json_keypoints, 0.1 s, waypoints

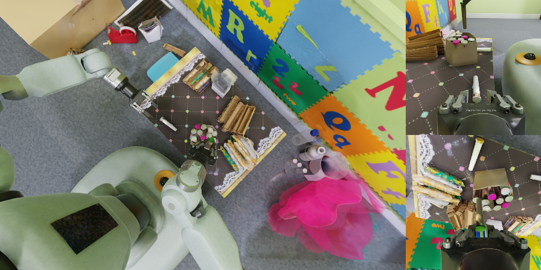R 431 -40 186, 61 17 -77, -26 96 1, 19. L 374 217 51, 7 -86 -50, -100 -7 -1, 38. Camera 324 -96 977, 13 11 -99, 68 -73 0
{"right": {"points": [357.2, -61.0, 278.2, 435.9, -59.0, 185.6, 425.6, -21.2, 185.9]}, "left": {"points": [365.8, 319.9, 111.8, 344.6, 214.5, 51.0, 402.7, 218.7, 51.5]}}

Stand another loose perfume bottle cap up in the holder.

{"right": {"points": [354.2, -59.4, 276.8, 431.2, -51.2, 184.1, 424.1, -26.3, 184.1]}, "left": {"points": [368.7, 323.6, 106.6, 347.7, 217.8, 46.8, 405.2, 222.3, 46.3]}}
